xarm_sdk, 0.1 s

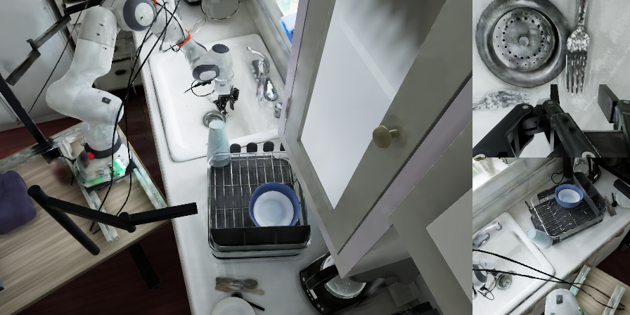R 561 23 -135, 0 -13 -99, 99 12 -2, 45. Camera -38 -923 1201, 30 44 -84, 82 -57 0
arm.set_servo_cartesian([560.8, 23.1, -134.8, -179.0, 7.1, 96.8])
arm.set_gripper_position(435)

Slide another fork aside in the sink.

arm.set_servo_cartesian([562.8, 17.3, -165.9, -179.8, 6.7, 97.1])
arm.set_gripper_position(428)
